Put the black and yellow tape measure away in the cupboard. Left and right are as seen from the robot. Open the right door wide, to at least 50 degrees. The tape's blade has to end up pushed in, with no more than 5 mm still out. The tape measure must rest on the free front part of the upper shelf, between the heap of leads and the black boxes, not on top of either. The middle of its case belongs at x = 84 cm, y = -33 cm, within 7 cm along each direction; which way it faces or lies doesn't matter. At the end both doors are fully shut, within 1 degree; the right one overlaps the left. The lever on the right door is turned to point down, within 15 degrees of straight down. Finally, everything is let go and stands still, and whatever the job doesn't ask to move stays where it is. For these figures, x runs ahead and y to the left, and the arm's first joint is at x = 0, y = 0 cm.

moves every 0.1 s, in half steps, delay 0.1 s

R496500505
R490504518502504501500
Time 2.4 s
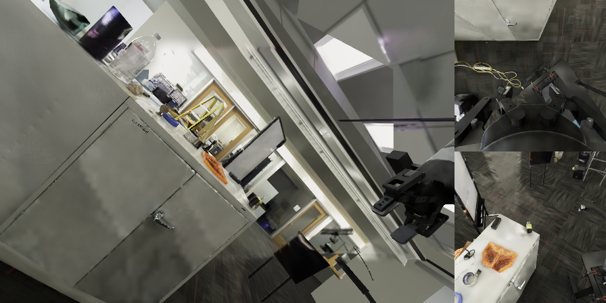C503 R584468321499600500599501516085

R477508538502508504500
R466516560503514505500
R453522581505518507500
R444530597505524510500
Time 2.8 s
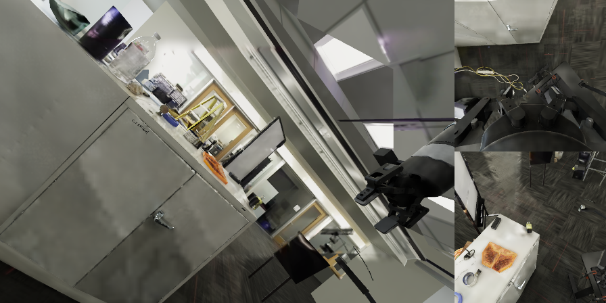C503 R579469329497600502599503510085

R433540612505528510500
R426552624505530512500
R419564637507532514500
R417578643505534518500
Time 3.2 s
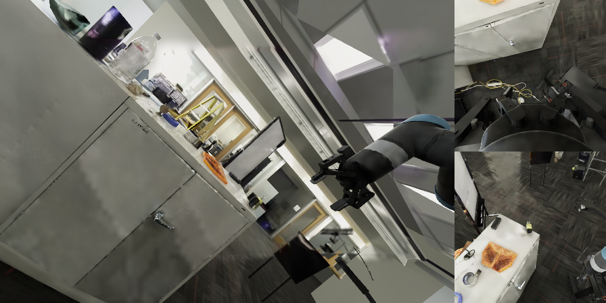C503 R567477350491599507599510493085

R415592649504538517500
R415610649503540518500
R416624647503540521500
R420640640503540524500
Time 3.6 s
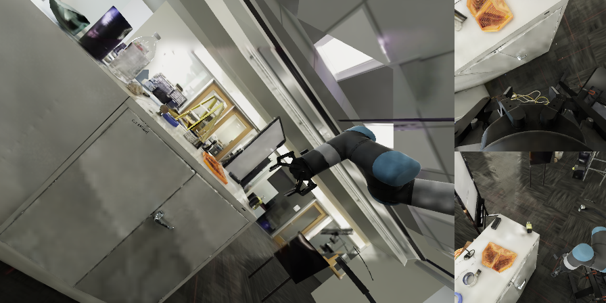C503 R549497381480597515592524468085

R425652631501540523500
R431666618500540524500
R437676605500540524500
R446684588499538526500
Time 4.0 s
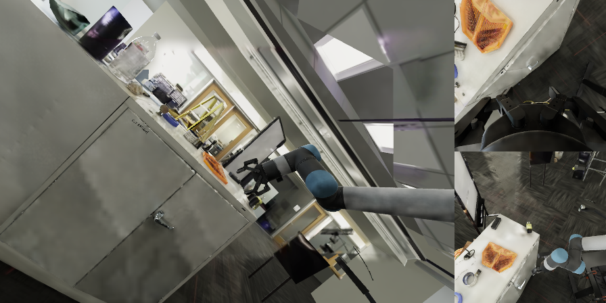C503 R537521401471593522578536450085

R455688572497538524500
R465688555496534526500
R473686537496534526500
R482682521494532524500
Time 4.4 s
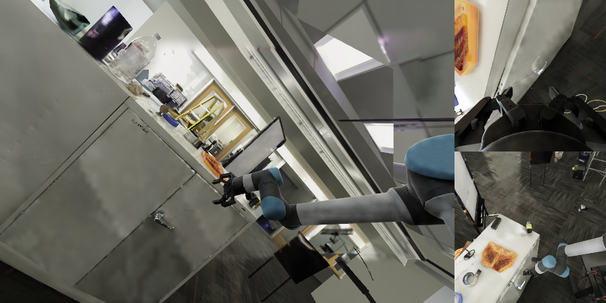C503 R528558416461587530555548432085

R488674505494530524500
R495662493493526523500
R500650482494524522500
R506634476494522519500
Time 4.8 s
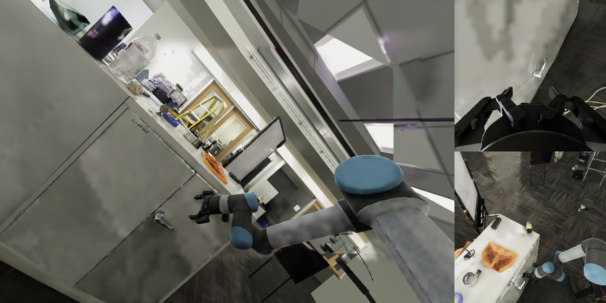C503 R526585416454582534537552423085

R508618470494518516500
R508598470495514514500
R509580471495512512500
R509558478496510510500
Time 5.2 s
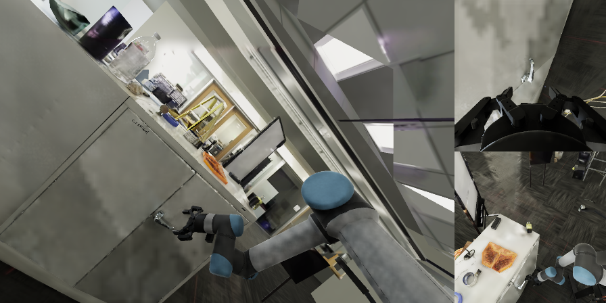C503 R527604411450578537523554419085

R508536485496506505500
R505518491
R504508495
R504508495
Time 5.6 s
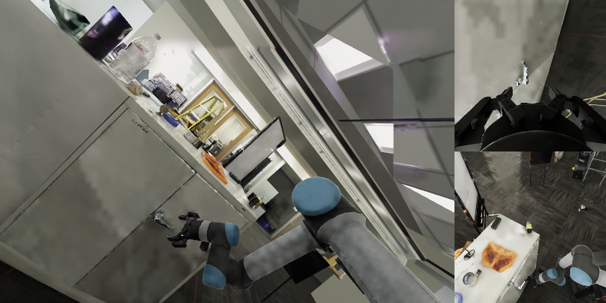C503 R527610409448577538518553417085

R502508494
R502508494
R501506496
R503504497
R503504497
R501502498
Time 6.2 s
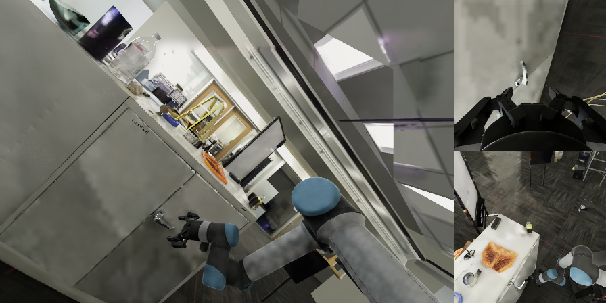C503 R528610409449577538518553417085

hold
hold
hold
R496506510500500500469
R494514519500500500469
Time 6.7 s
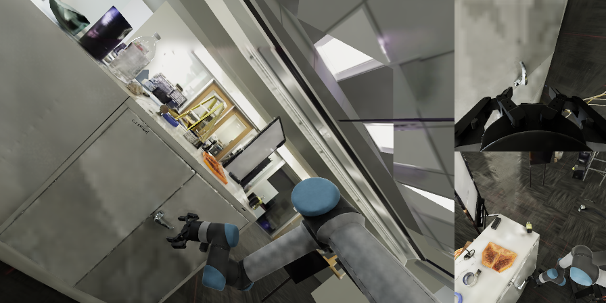C503 R528611409449577538518553417084

R492520525500498500471
R492520525500498500486
R492520525
R493520526
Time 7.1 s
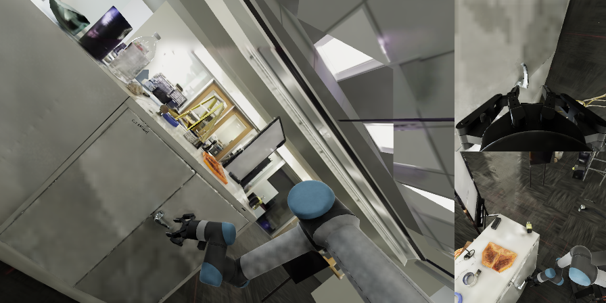C503 R526614413448577537519553417054

R497516519
R495516517500500500480
R493520517500500500480
R490524523500500500482
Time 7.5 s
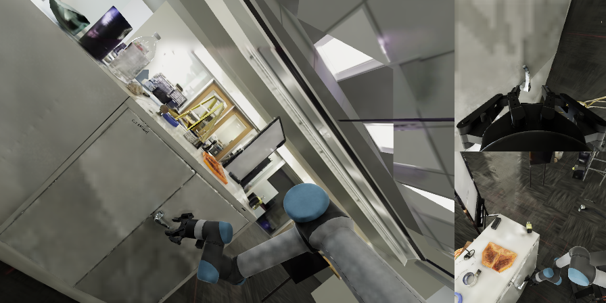C503 R525617416448577537519553417045

R490524523
R491524522
R490524520
R494518513
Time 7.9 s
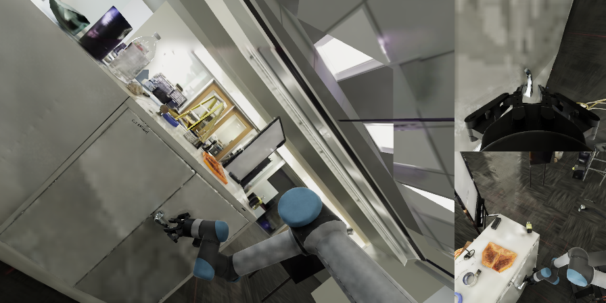C503 R523621420448577537519553417034

R491518511
R486520509
R485522511
R485522508
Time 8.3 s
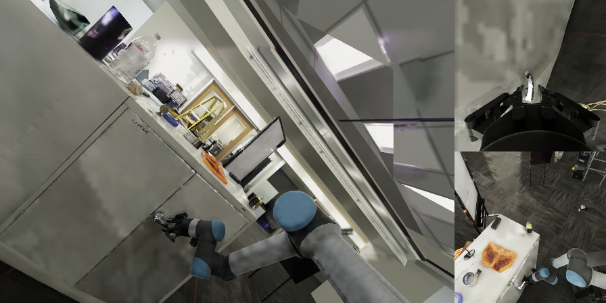C503 R521624423448577537519553417034

R485522508
R485520508500500500491
R488516505500500500491
R492510501500500500485
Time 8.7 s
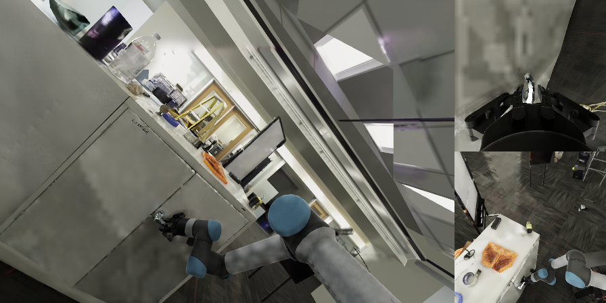C503 R519628425448577537519553417029

R496504499500498500493
R497502497500498500494
hold
hold
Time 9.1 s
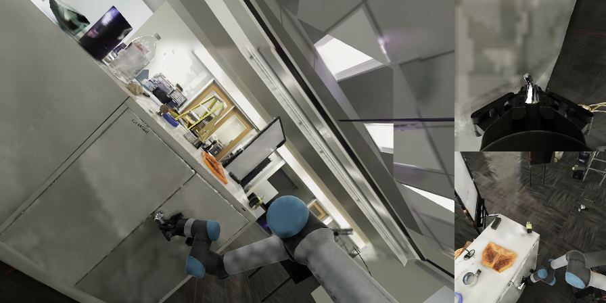C503 R519629425448577537519553417018

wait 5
R505500488500496500500
R509500478500494500500
R512498471500490500500
R511496472500490500500
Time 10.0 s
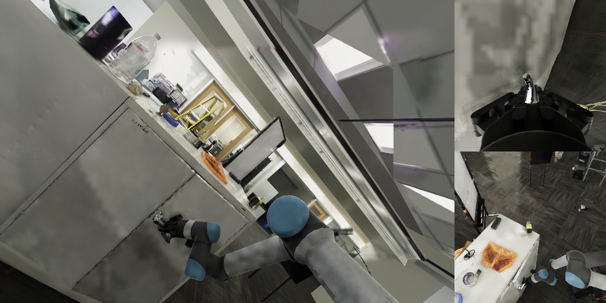C503 R519630422447577535522553418018

R512494474502490501500
R513492477502490501500
R513490477502490501500
R512488484502492501500
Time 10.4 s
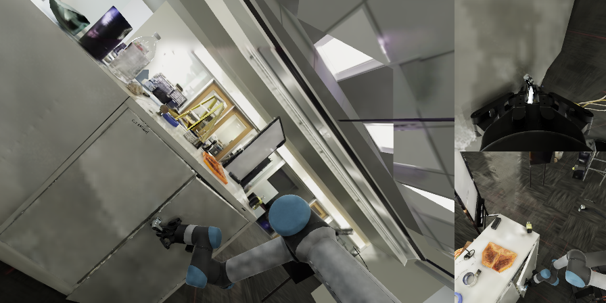C503 R521630415445577531527552419018

R513488482502492501500
R515490483502490501500
R517490480503490500500
R517490480503490500500
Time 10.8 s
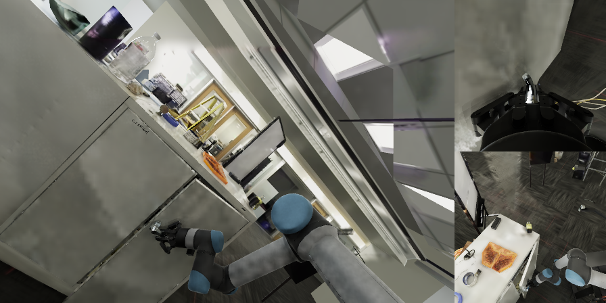C503 R523630410443577528532552421018

R518488479502490501500
R516488479502490501500
R517490480502490501500
R513490485503492500500
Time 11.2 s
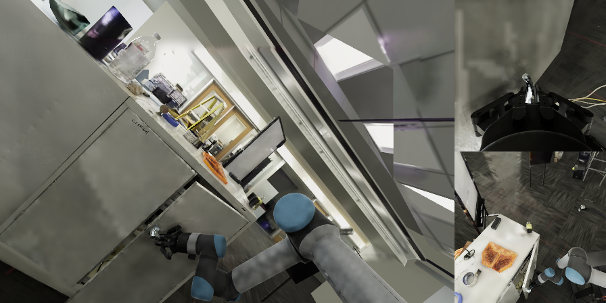C503 R526630405441577524537552423018

R515490486502492501500
R516488485502492501500
R521490482502490501500
R521490482503490500500
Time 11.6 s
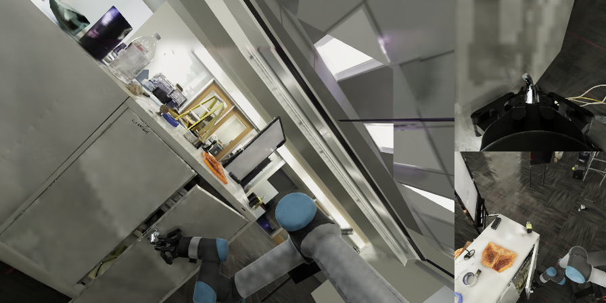C503 R529630401440577521541552426018

R521490482503490500500
R521490482502490501500
R521490482502490501500
R516490488500492500500
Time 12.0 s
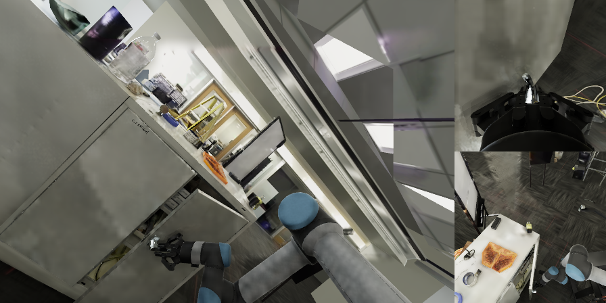C503 R533630396438577517546553429018

R516490488501492498500
R519490487502490501500
R524492481502490501500
R525490484502490501500
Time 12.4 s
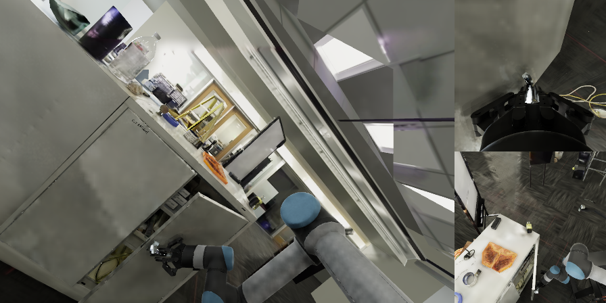C503 R536630392438577513551552432018

R525492484500490500500
R525492484502490501500
R524492481502490501500
R519492487503492500500
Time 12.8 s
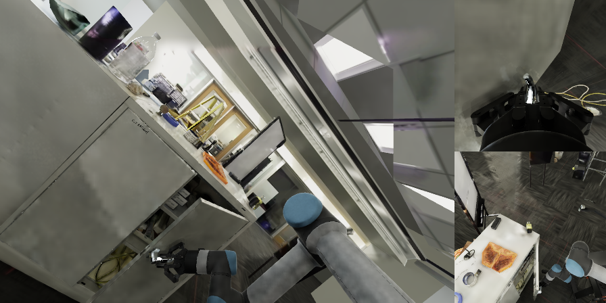C503 R540630387437577509555553435018

R521492489501492498500
R523492489500492500500
R527490484502490501500
R526492486502490501500
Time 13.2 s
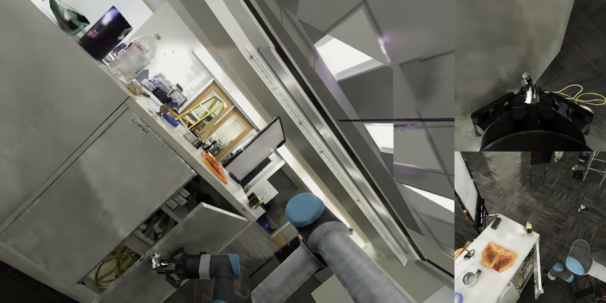C503 R544630384437577505559552438018

R526492486502490501500
R528492487500490500500
R529492485502490501500
R522492490503492500500
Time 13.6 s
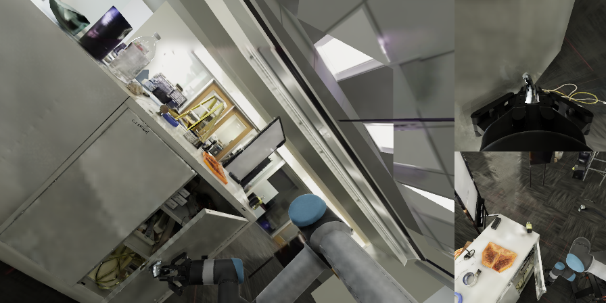C503 R548630380436577501563553442018

R522492490502492501500
R525492490500490500500
R531494490500490500500
R531494490501490498500
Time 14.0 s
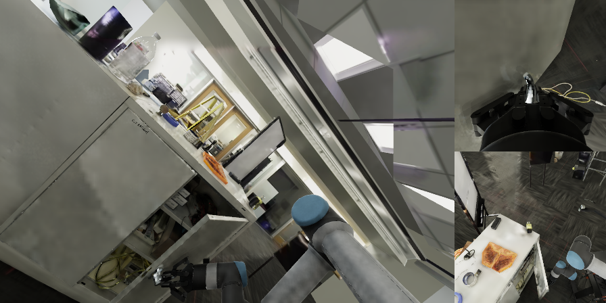C503 R552630377436577497566553446018

R529494488502490501500
R530492487502490501500
R529492488502490501500
R525492493501492498500
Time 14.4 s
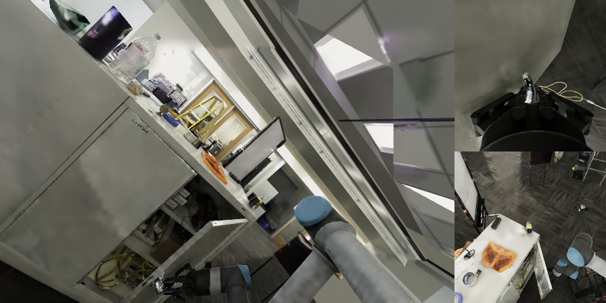C503 R557630374436577492569553451018

R525494493500492500500
R528494493500492500500
R532494491502490501500
R532494494503490500500
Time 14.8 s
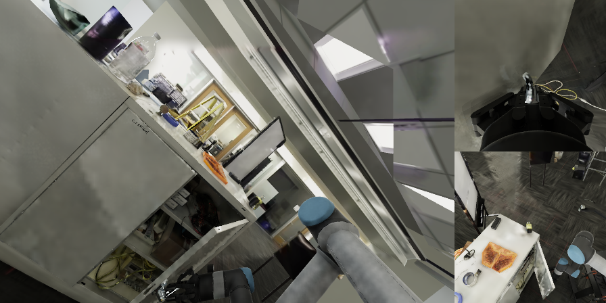C503 R562630371437577488572553455018

R532494494503490500500
R534494492500490500500
R532492491500490500500
R527494494500492500500
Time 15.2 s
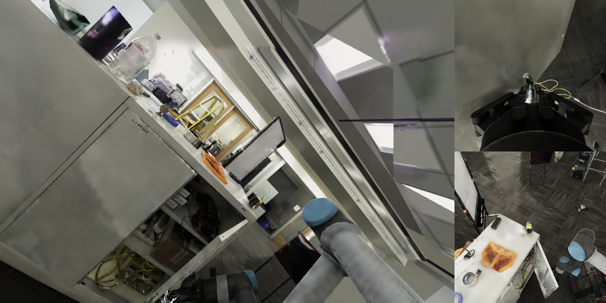C503 R567630368438577484575553460018

R525494496502492501500
R530494497502492501500
R534494495500490500500
R534494495500490500500
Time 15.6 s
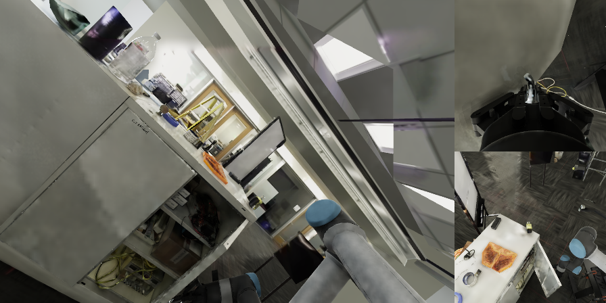C503 R572629366438576481577553464018

R534494495500490500500
R535494496500490500500
R537494495500490500500
R530494497499492502500
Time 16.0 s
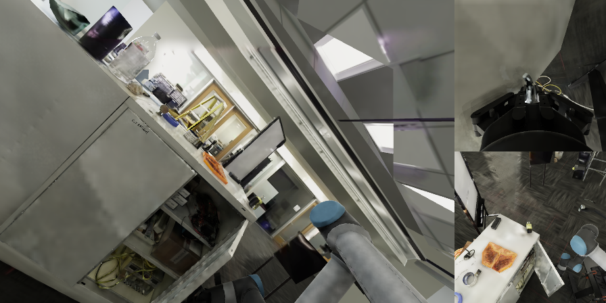C503 R578629365440576476579553469018

R530494497499492502500
R530496500500492500500
R535496499500490500500
R534494501500490500500
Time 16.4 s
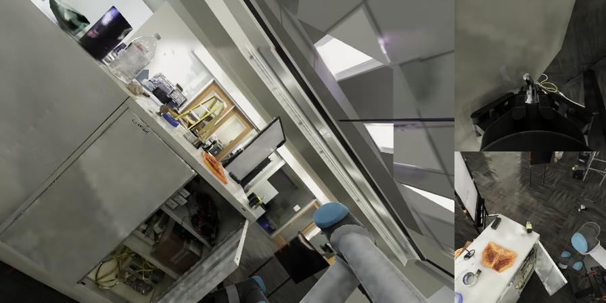C503 R583630363441576471581553473018

R537494500499490502500
R536494502500492500500
R537496500500492500500
R530494502502492501500
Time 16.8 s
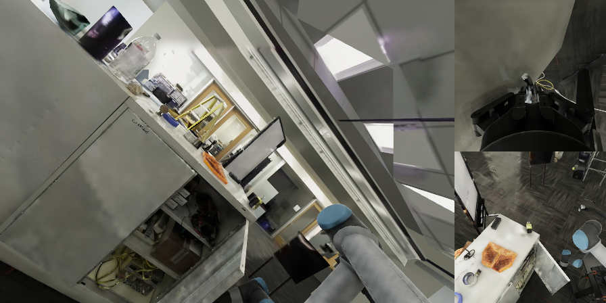C503 R589629362443575467582553477018

R531494504502492501500
R532494506500492500500
R537496506500490500500
R537496506500490500500
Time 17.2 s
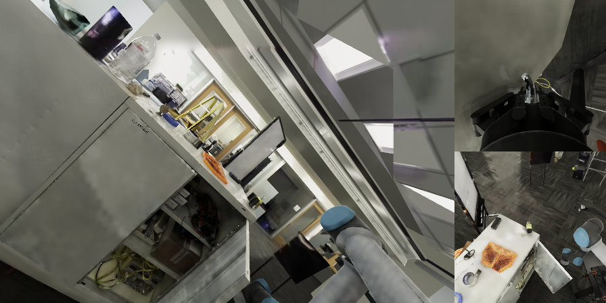C503 R594629361444574463583553482018

R537496506500490500500
R536496508500490500500
R537496506500490500500
R532494506500492500500
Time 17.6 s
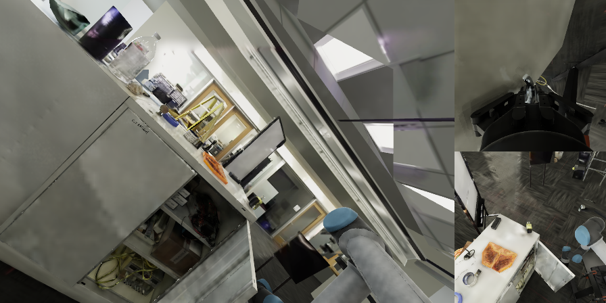C503 R601630360447574458584553487018

R532494506500492500500
R532494509500492500500
R538496512500490500500
R538496512500490500500
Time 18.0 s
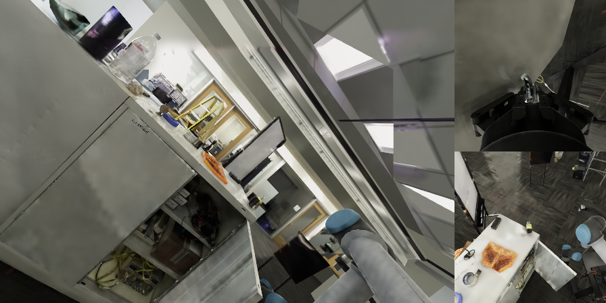C503 R605629360449573454584553491018

R538496512500490500500
R537496509500492500500
R536496510500492500500
R532496509500492500500
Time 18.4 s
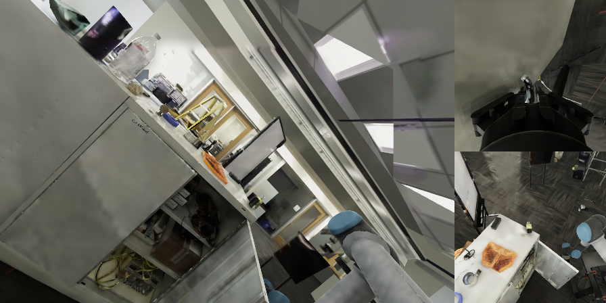C503 R611630361452572450585553495018

R520494510502494501507
R511494509503498500507
R503494508503500500506
R505496507
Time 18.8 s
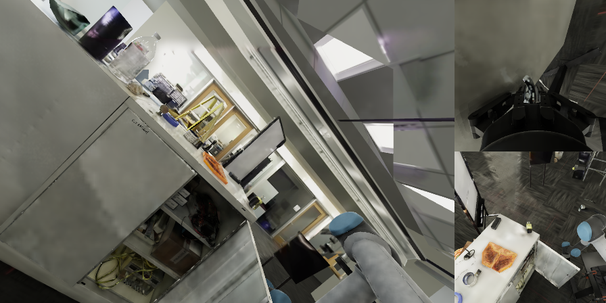C503 R614629361453572449585553498025

R503496505
R503496505
R502496504
hold
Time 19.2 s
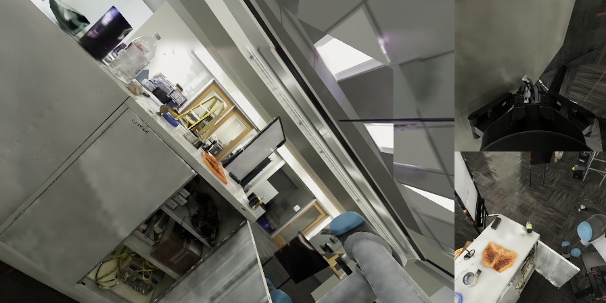C503 R615629362454573449585553498025

hold
hold
R506492505
R511482512
R517476517
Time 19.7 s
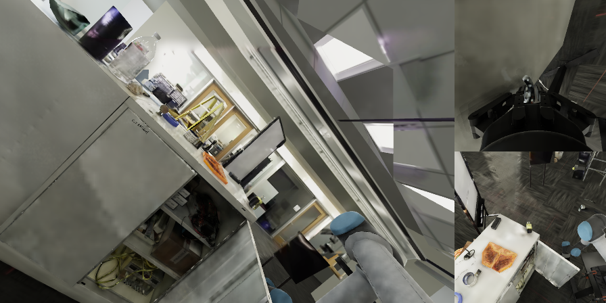C503 R615628363454573449585553499025

R514480515
R514482515499502492500
R515480516499502486500
R515478516499502483500
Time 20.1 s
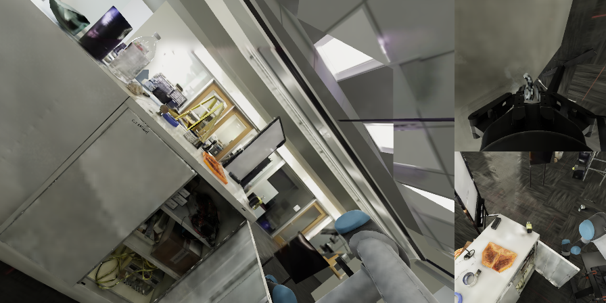C503 R618624365455574449586551498025

R512480513500502484500
R509484511499502483500
R508490507499502489500
R503496503
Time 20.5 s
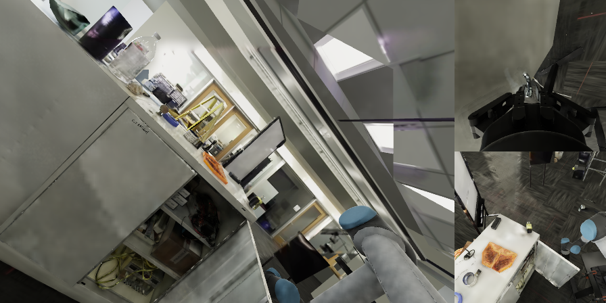C503 R620621368462578450591542496025

hold
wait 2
R501494514501500496500
R513474552505502486500
R527440606512506471500
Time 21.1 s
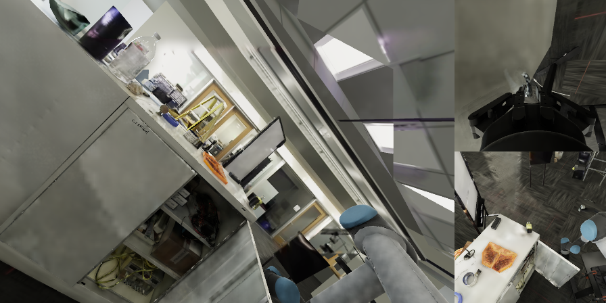C503 R621620369464579450592539496025

R536398659520512459500
R534354695528518450500
R527308718536524447500
R514266720543528448500
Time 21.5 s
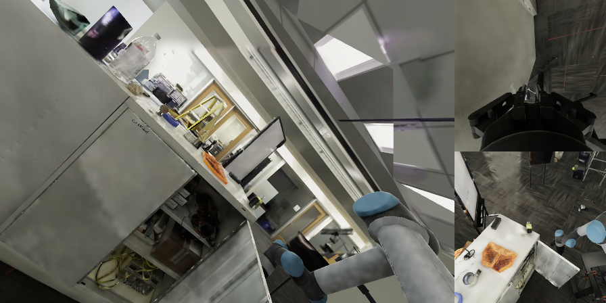C503 R627600398483592464599515492025

R506338638529520467500
R496320622532522470500
R489288621538528469500
R487312606534524477500
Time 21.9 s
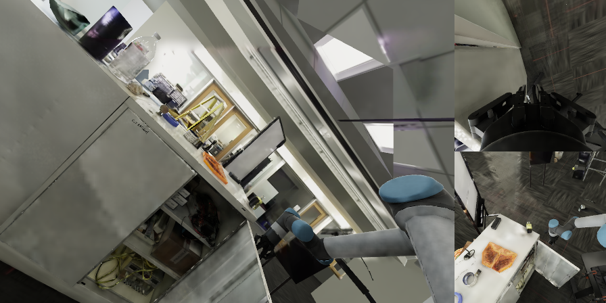C503 R628565427503599486597494478025

R484322579531522482500
R483320565532522485500
R479286569537526482500
R485364538525518490500
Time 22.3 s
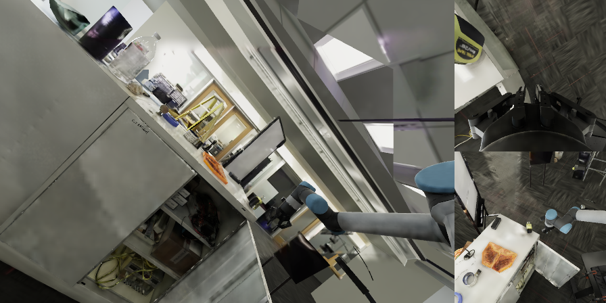C503 R625528443515599507591489460025

R491440516511508496500
R496486505
hold
hold
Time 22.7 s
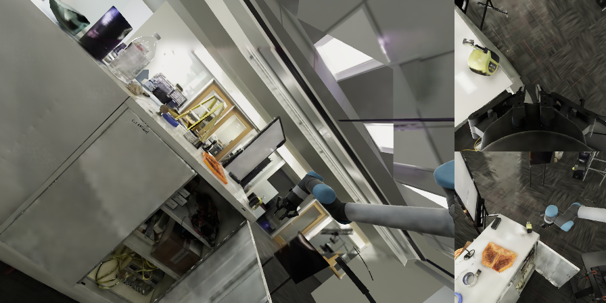C503 R624516446519597514588489454025

hold
R488496514500504503500
R462484546504514511500
R426468584508528521500
R398458607509538529500
R388456604506540532500
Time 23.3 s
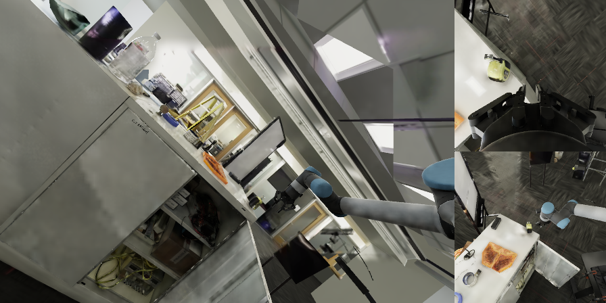C503 R615511456512598516583499445025

R398464586503536530500
R428478554501524520500
R466496523499512510500
R490506505
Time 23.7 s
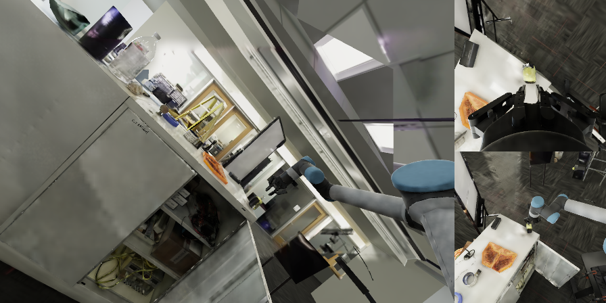C503 R599504470500598518570513429025

R498510499
R500510500
R501510498
R501510498
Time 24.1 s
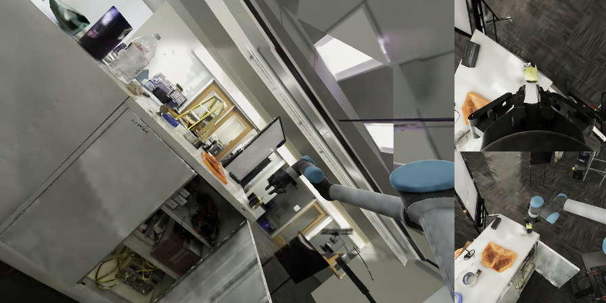C503 R598504471499598517569513429025

R501506498
R500504500
hold
hold
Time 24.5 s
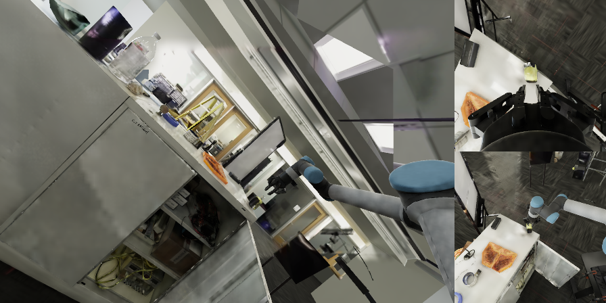C503 R598505471499599517569513429025

hold
hold
R508504509500500500487
R513508519500498500487
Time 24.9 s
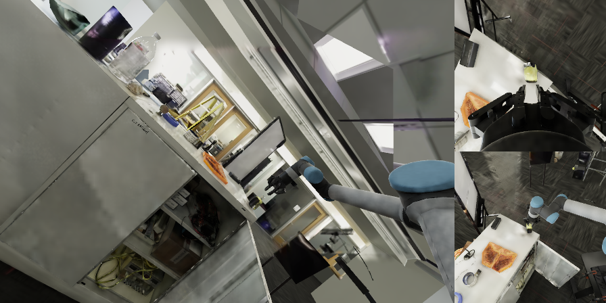C503 R598505471499599517569513429023

R519508527500498500489
R519508527
R522508527
R517506523
